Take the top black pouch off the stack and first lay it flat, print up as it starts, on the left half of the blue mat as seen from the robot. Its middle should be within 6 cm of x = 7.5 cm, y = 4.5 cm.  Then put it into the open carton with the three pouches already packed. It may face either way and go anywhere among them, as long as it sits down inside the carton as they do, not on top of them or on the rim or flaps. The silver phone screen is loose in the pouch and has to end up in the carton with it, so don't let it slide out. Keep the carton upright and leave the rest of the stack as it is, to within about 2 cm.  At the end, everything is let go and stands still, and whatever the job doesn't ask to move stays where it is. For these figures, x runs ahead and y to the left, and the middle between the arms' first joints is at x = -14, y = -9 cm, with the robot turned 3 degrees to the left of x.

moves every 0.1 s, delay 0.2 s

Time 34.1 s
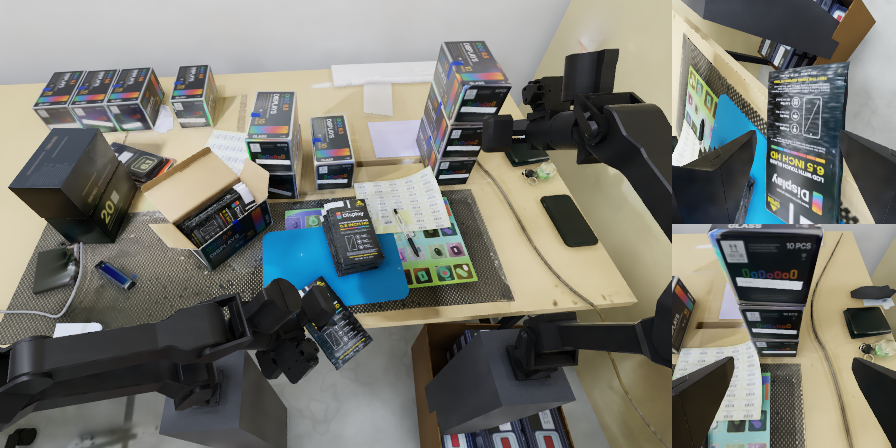C554 R584613389492566575600503508086 L493667310565573522440567456059

L501508494498501500500
L504512496498502500500
L504515497498502500500
L504514497498502500500
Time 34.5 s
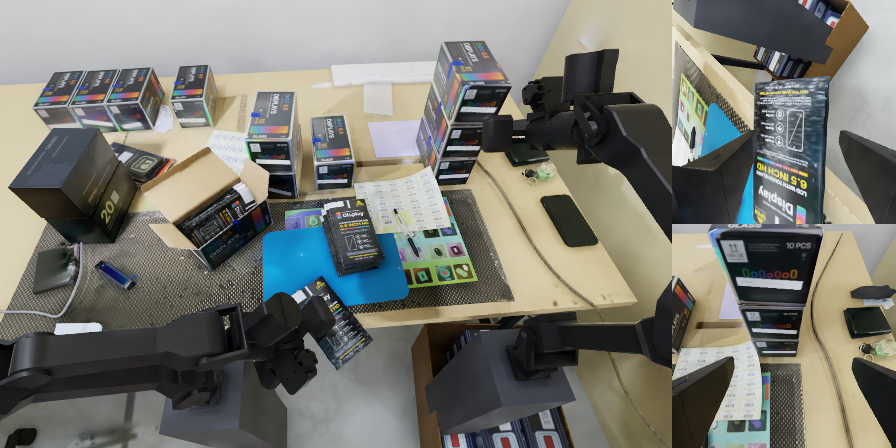C554 R584613389492566575600503508086 L493670306565573520439566456059

L503510498
L505504502499498500500
L507501506500496500500
L508500506500495500500
